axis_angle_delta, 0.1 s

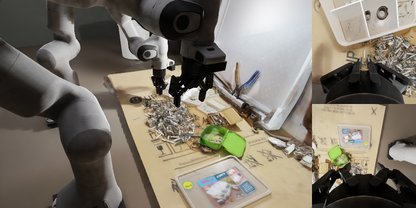R 329 -303 302, -3 1 -100, -100 1 3, 85. L 479 201 61, 1 0 -100, 20 -98 0, 17. Camera -20 -766 647, 38 76 -53, 90 -44 0

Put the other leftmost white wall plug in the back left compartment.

left position: 2.3 0.6 -1.5; rotation: 0.19 0.81 -0.55 0.7
